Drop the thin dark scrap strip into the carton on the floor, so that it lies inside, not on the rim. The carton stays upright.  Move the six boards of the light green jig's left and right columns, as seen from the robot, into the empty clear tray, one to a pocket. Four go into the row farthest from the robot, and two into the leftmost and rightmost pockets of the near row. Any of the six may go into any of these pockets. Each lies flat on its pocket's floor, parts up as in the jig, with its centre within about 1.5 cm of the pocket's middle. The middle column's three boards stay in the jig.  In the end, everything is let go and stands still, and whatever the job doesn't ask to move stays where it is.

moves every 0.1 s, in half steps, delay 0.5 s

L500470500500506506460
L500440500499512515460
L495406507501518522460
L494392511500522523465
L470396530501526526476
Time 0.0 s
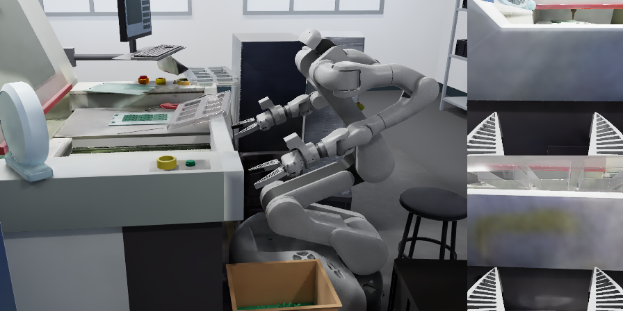C520 R497659765407534489487497599119e654591761 L517662634408539490490502599118e668585652

L448408545503528527500
L429418557504530525500
L420428565503530522500e470590411
L427446561502524513500e464580415
L439462553500518506500
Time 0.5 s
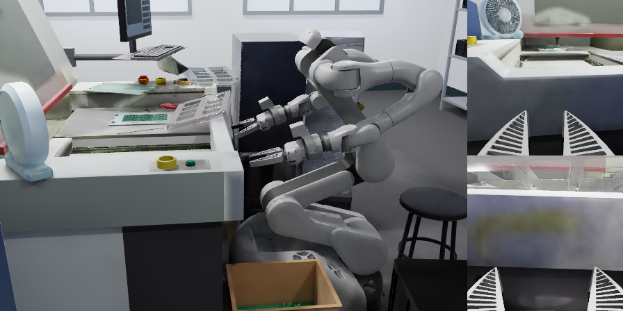C520 R497659765407534489487497599119e654591761 L515643635403524503504501600042e668579647

L443470548499514504500
L461478531499510504500
L459482532498508499500
L448486539496508494500
L442482549494510494500e421552417
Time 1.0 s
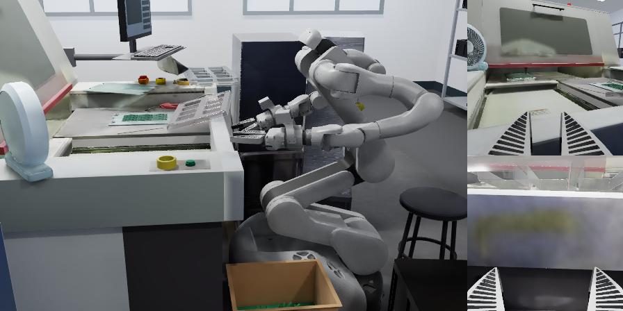C520 R497659765407534489487497599119e654591761 L498626649404508526526501597039e662595630

L460486535495508496500e437530433
L461490539494508494500
L449494541493506489500
L440488549491508488500
L456486533493506495500
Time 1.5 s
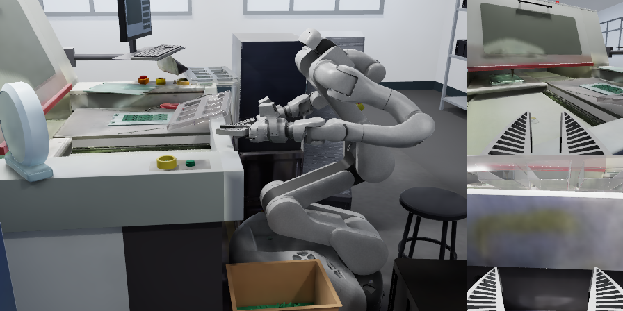C520 R497659765407534489487497599119e654591761 L486622657406511533533502594039e651608616

L457484531491506497500e385506442
L447494536493506489500e353492431
L437488541489508490500
L451482523489504496500
L451476519491504497500
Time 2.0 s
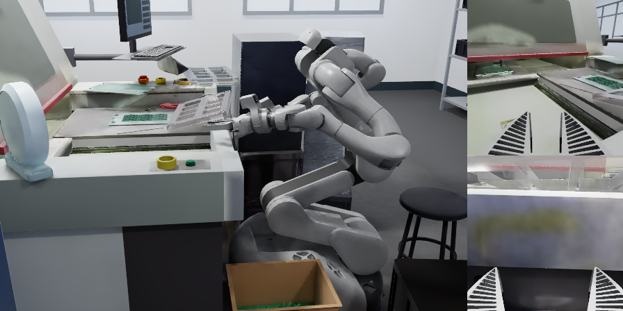C520 R497659765407534489487497599119e654591761 L474621667409521537538502592039e626619599

L446488534493506491500
L432478531490504492500
L446468515492502497500
L442458513494502500500
L442482531493504491500
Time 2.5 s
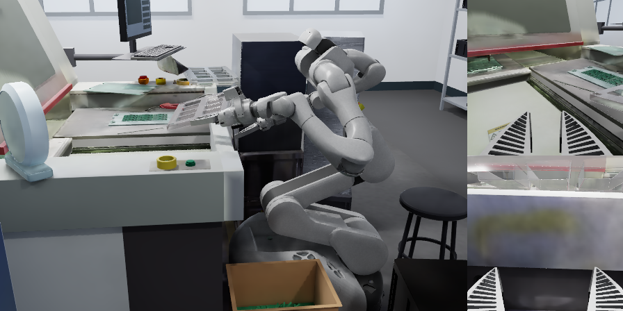C520 R497659765407534489487497599119e654591761 L463621677414531541543502590039e594617587

L431466533492504493500
L447460524494502500500
L450466527494504498500e425462520
L448486539495506490500e413450529
L434472536494504492500
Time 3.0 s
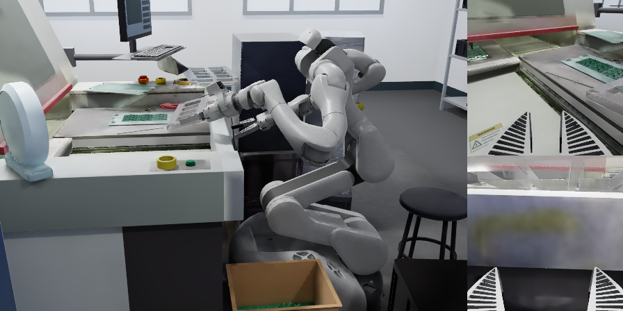C520 R497659765407534489487497599119e654591761 L451623686421544543548502588039e566606584

L453472526496504494500
L457478531496504494500
L448490539493504489500e435436539
L441486547494506487500e431418545
L452466528
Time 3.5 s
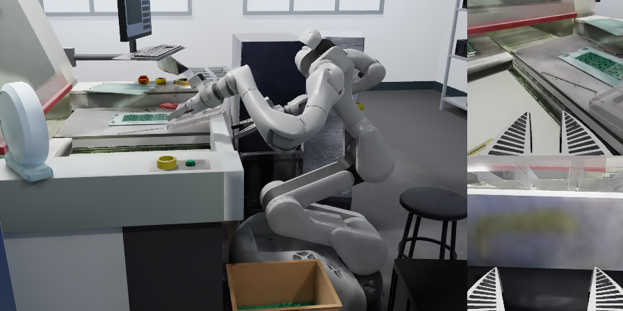C520 R497659765407534489487497599119e654591761 L438621694426553543551502586039e542597591

L459480532498496495500
L455504543495490490500
L449500554497486490500e444438574
L466494541499492496500e469442544
L465486534500480500500
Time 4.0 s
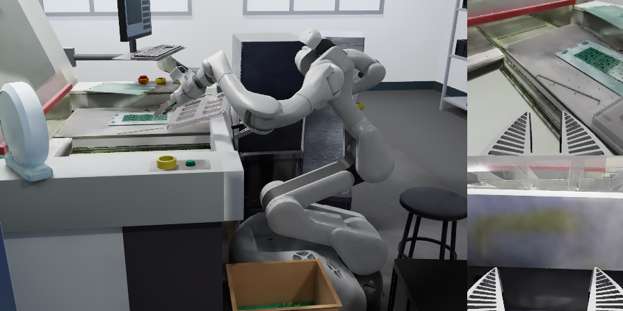C520 R497659765407534489487497599119e654591761 L427621702433561542554501584039e526586600

L461508545499466496500
L469520557500464494500e477360602
L456480540501460504500
L454464541501458509500
L464482549502460505500
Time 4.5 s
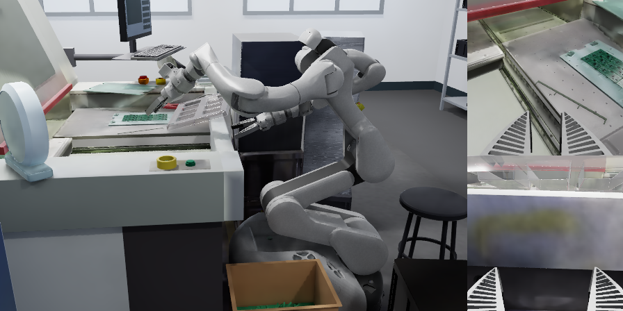C520 R497659765407534489487497599119e654591761 L415621711434567533546501589039e515572616

L467486550501472504500
L475496546499482504500e514486609
L482508534499486502500
L489502526501492503500
L494508517
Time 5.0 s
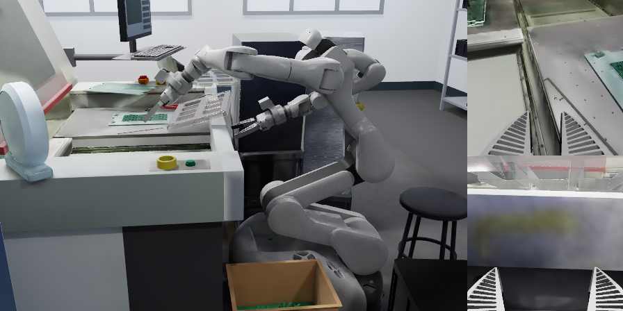C520 R497659765407534489487497599119e654591761 L408630721431571508512500599039e510549643

L493514513e513496536
L493514513e513496536
L490494516
L493500513
L495508509
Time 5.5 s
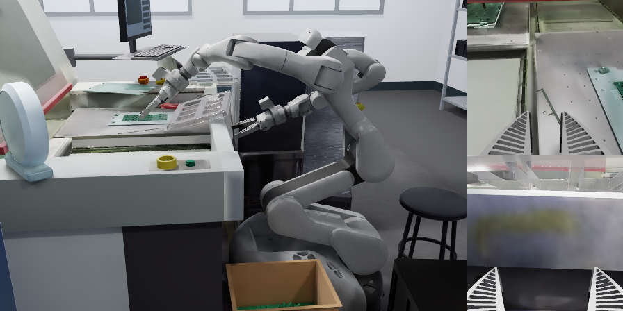C520 R497659765407534489487497599119e654591761 L403630729428570498498501600039e513546666

L497512509
L497512509
L499510508
L503506503
L502504501
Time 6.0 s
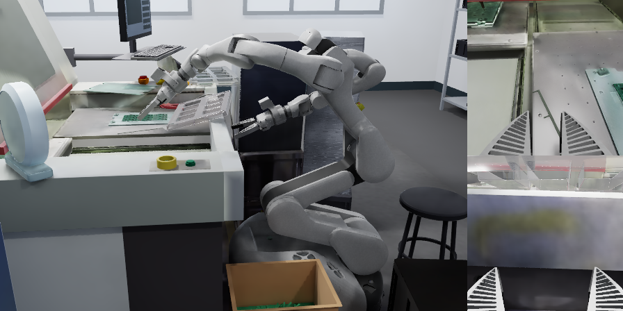C520 R497659765407534489487497599119e654591761 L400632731428569498497500600039e514546672

hold
hold
hold
L504522512501502498489
L505540523501502498489
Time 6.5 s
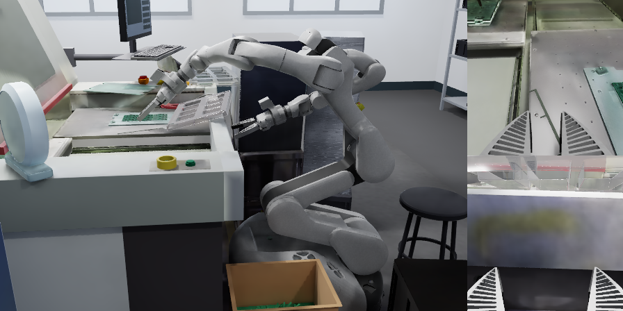C520 R497659765407534489487497599119e654591761 L400633732428570498498500600039e514548674

L506532519498502499495
L503526516
L499526515
L500526513
L497520508
L495516502
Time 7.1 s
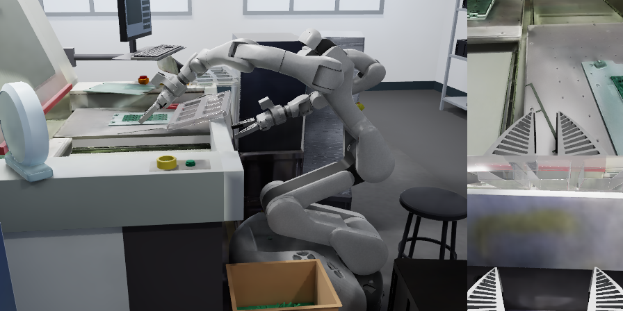C520 R497659765407534489487497599119e654591761 L401638735429571499498500600027e514550676

L495512502
L495510502
L496506501
L497502501
L497502501
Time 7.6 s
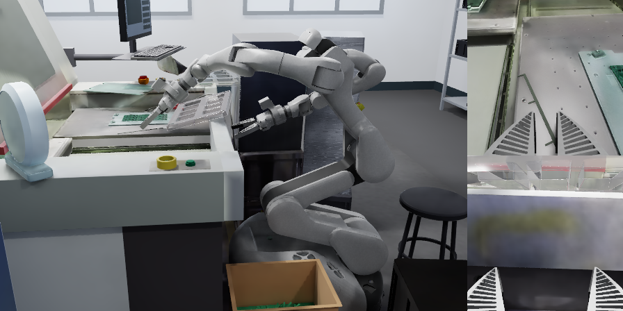C520 R497659765407534489487497599119e654591761 L401644737429571499499501600027e514555679

hold
L497502501
L498504499
L498504499
L500506500
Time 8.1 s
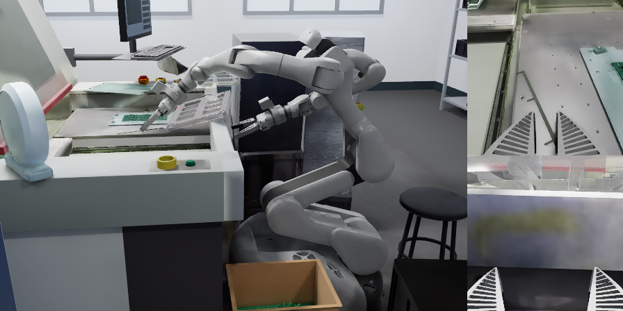C520 R497659765407534489487497599119e654591761 L401646737429571499499501600027e514556680

L500506500
L500506500
L500508500
L500508500
L500500500
hold
